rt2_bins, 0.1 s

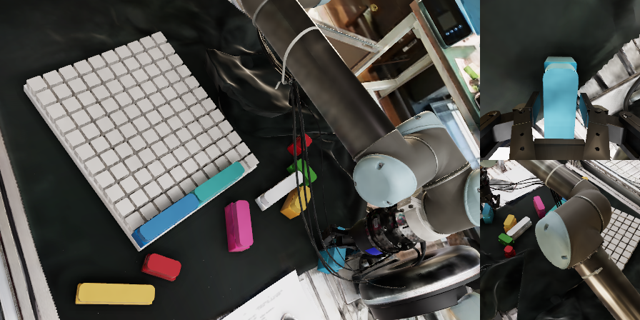R 847 204 32, 2 1 -100, 63 78 2, 50. Camera 775 -386 768, -21 52 -83, 40 82 41

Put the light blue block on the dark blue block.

0 128 128 128 128 128 128 106
